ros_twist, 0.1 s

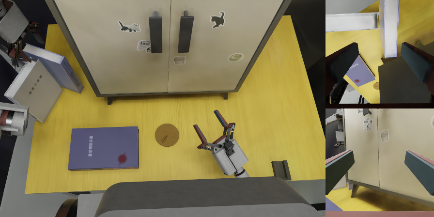R 342 -116 268, 78 51 36, 56 -83 -3, 77. L 576 434 321, 3 -4 -100, 89 -45 5, 68. Camera 50 29 1076, 38 -1 -93, -3 -100 0

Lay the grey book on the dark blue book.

right_twist: {linear: {x: 0.000, y: 0.000, z: 0.000}, angular: {x: 0.00, y: 0.00, z: 0.00}}
right_gripper: {position: 0.078}
left_twist: {linear: {x: 0.063, y: 0.008, z: -0.017}, angular: {x: 0.42, y: 0.05, z: 0.28}}
left_gripper: {position: 0.067}
